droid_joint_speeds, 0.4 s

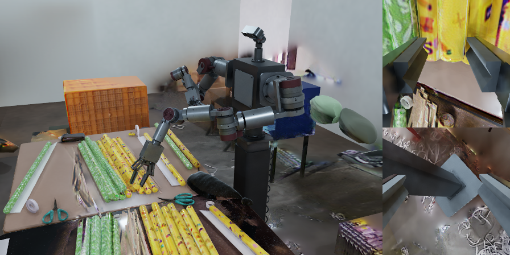R joints 94 -52 -53 -124 99 123 2, 159 -312 127, -6 61 -79, 70 -54 -46, 69. L joints 9 89 2 -30 -66 61 31, 674 226 55, 48 5 -87, -87 -8 -49, 39. Camera 936 1678 855, -32 -88 -34, -94 34 0

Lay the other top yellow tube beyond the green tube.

[0.00, 0.00, 0.00, 0.00, 0.00, 0.00, 0.00, 0.15, 0.01, -0.01, 0.00, -0.04, 0.03, 0.00, -0.05, 0.80]
